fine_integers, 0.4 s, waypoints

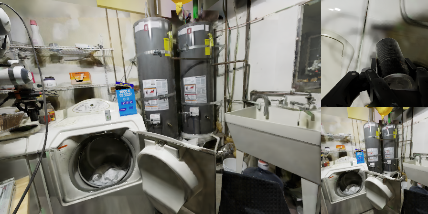R 166 750 125, 6 25 -97, -98 20 0, 42. Camera 185 -467 256, 68 71 -16, 71 -70 -7
16577,75020,12496,-18492,22677,2403,4159

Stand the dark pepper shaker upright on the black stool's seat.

16023,72723,15086,-18515,22768,2375,188
